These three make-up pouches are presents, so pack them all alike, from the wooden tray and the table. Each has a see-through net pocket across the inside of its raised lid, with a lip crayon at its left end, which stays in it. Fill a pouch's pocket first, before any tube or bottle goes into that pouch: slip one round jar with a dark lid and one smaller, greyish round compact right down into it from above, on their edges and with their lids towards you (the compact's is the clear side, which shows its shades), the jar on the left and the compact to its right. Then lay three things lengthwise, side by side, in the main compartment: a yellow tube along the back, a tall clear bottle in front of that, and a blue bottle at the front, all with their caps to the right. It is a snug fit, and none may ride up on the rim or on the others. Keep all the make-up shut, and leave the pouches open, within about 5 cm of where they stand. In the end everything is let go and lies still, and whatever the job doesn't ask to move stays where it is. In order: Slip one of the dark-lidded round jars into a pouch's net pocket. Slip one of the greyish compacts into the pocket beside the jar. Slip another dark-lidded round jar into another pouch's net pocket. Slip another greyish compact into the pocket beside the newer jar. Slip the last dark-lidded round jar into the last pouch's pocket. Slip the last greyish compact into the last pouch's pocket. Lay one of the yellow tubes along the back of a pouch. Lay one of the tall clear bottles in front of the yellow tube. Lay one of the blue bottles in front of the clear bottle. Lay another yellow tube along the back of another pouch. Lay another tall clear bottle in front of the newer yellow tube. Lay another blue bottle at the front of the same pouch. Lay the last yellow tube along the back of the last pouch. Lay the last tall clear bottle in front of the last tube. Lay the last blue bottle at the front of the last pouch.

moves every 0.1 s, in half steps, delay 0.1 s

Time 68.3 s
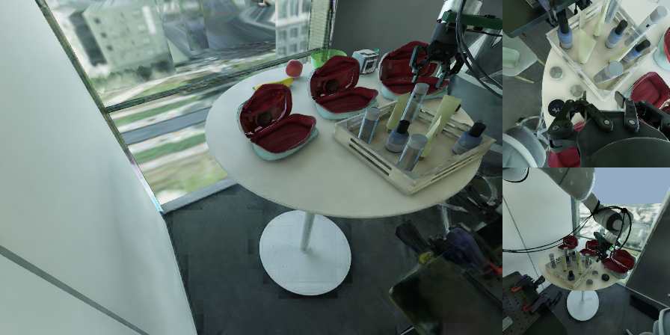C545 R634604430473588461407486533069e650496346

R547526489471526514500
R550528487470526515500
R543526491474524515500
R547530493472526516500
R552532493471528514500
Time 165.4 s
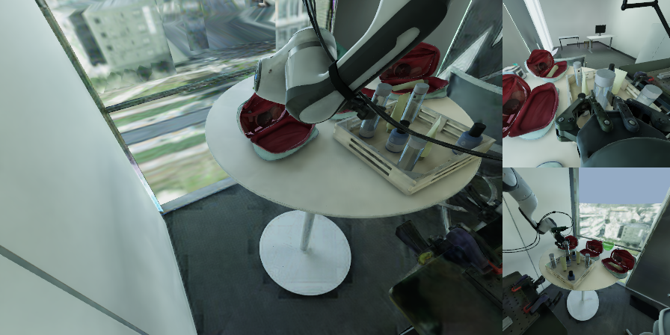C545 R580589395590540519518505402035e592491320

R541394539498492524490
R558430548498492529490
R569456555498492533490
R563476549498492529490
R567486551499492531490
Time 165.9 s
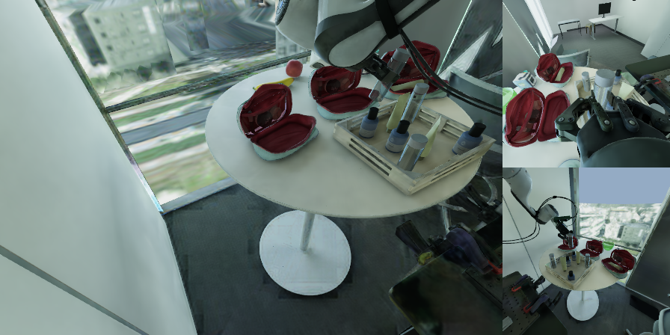C545 R588576405580556522519511402035e605477316

R566492554500490532490
R558492552499490531490
R563490556500490532490
R566488561501492534490
R558488556500492532490
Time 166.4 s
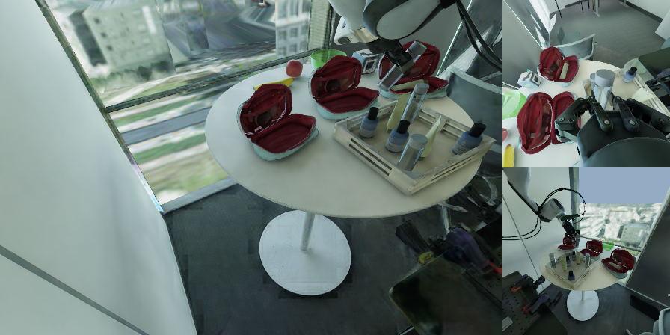C545 R599577415565571526519518403035e617470313

R562490559499492535490
R560490560500492537490
R552492553499494535490
R555492556500494537490
R556492560500494539490
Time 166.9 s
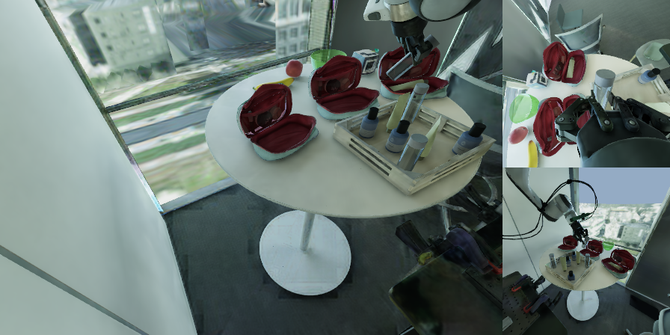C545 R611577426548582530518525405035e627467312

R552492558500492537490
R558490564500492537490
R558490568501492538490
R552490565502492536490
R556488569504492535490
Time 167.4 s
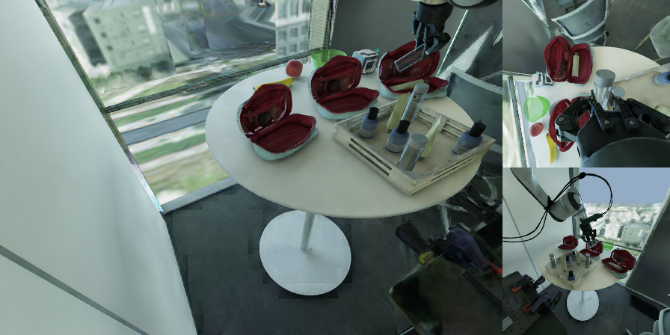C545 R622577436526591533513530406035e633466312

R558492575505492536490
R551496572504492535490
R553500580504492535490
R554500589505490536490
R548500590506490534490
